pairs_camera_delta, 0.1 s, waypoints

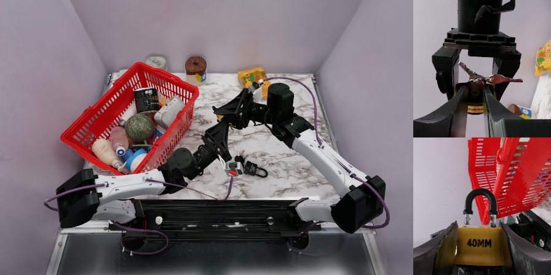R 46 -77 745, -88 -24 40, 26 46 85, 47. L 64 -36 717, 76 -64 11, 31 51 81, 16. Camera 932, 1 -49 -87

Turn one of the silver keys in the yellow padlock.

R: position x=+0 y=+3 z=-1 rotation rx=-0.6 ry=+0.5 rz=-0.1 grip=-47 | L: position x=-3 y=-2 z=+4 rotation rx=+0.2 ry=-1.2 rz=-1.3 grip=-16
